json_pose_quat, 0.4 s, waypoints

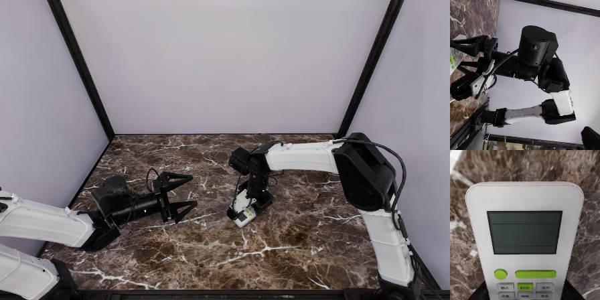R 288 -89 27, 4 4 -100, 77 63 6, 55. L 219 99 197, 38 -92 -1, 18 7 98, 88. Camera -173 2 678, 76 1 -65, 0 -100 0
{"right": {"position": [0.288, -0.089, 0.027], "rotation": [0.009, 0.427, 0.904, 0.028], "gripper": 0.055}, "left": {"position": [0.219, 0.099, 0.197], "rotation": [0.701, 0.680, 0.206, 0.069], "gripper": 0.088}}

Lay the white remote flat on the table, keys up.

{"right": {"position": [0.274, -0.101, 0.017], "rotation": [-0.005, 0.426, 0.905, -0.010], "gripper": 0.080}, "left": {"rotation": [0.698, 0.682, 0.206, 0.069]}}
